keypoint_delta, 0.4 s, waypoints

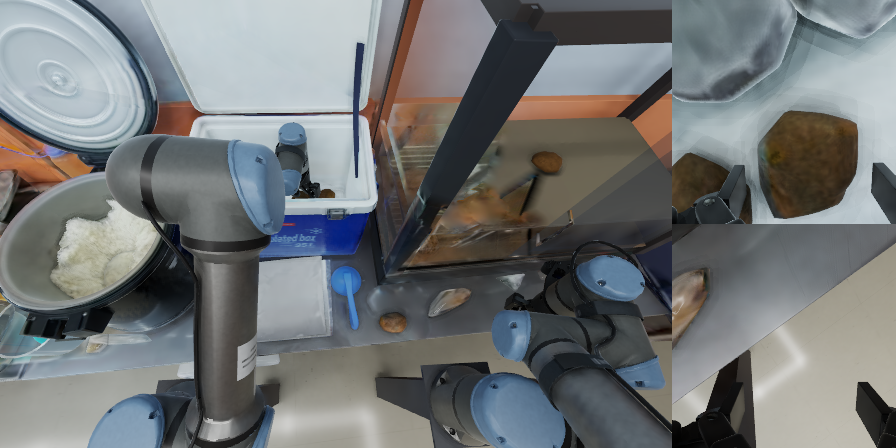R 504 734 120, 16 99 -6, 86 -17 -47, 76. L -104 875 580, 0 100 0, -92 0 38, 81. Camera 942, 2 88 47, 100 -3 0

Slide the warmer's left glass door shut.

R531388558451466562465513623 L500500500500500500500499500
